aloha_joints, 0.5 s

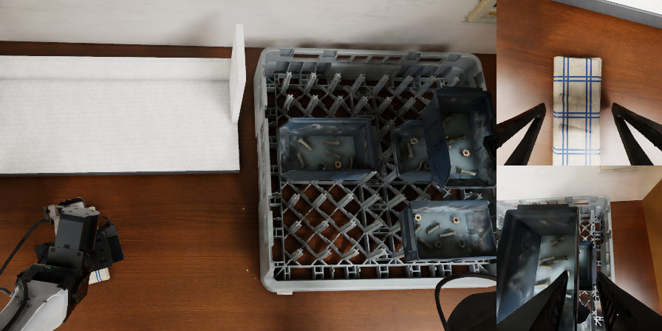R joints -40 123 123 -64 -25 -33, 440 -522 228, 58 6 -81, 0 -100 -7, 42. L joints -10 93 36 -10 -12 -24, 312 222 20, 41 11 -90, 27 -96 1, 92. Camera 150 9 953, 32 -11 -94, -4 -99 10
[-0.174, 1.615, 0.627, -0.177, -0.201, -0.412, 1.00, -0.694, 2.150, 2.153, -1.112, -0.428, -0.568, 0.45]

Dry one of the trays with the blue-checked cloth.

[-0.175, 1.620, 0.602, -0.168, -0.199, -0.395, 1.00, -0.694, 2.154, 2.129, -1.115, -0.421, -0.560, 0.45]
